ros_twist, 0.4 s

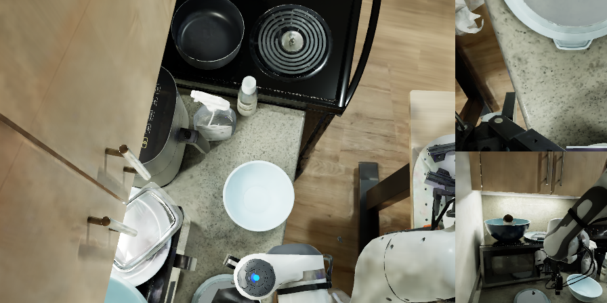R 547 149 116, -2 -3 -100, 91 -42 -1, 87. Camera 604 160 1508, 1 -22 -98, -100 -4 -1

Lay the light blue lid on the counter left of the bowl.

twist: {linear: {x: 0.000, y: 0.000, z: 0.000}, angular: {x: 0.00, y: 0.00, z: 0.00}}
gripper: {position: 0.088}
